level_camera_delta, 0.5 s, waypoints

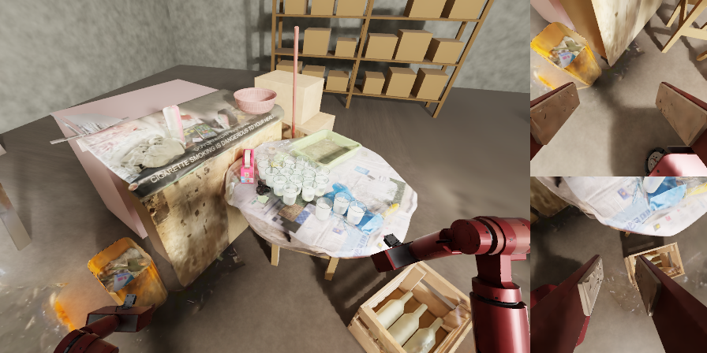R 339 569 359, -2 91 42, 96 -10 26, 29. L -402 801 325, 0 80 59, 100 1 -1, 74. Base. Camera 762, 1 62 79, 100 -1 0

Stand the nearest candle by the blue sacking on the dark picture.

R500500500500500500501 L500500500500500500499 B524493517
